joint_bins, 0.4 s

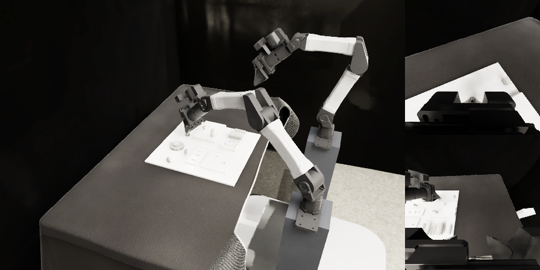R joints 0 72 71 -42 0 1, 331 -251 218, 73 0 -68, -1 -100 -1, 74. L joints -23 144 123 -24 1 0, 574 -2 34, 65 -29 -70, -41 -91 0, 13. Camera 22 1153 819, 33 -78 -53, -92 -39 0

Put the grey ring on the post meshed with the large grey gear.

128 128 128 128 128 128 255 129 125 147 105 129 129 9
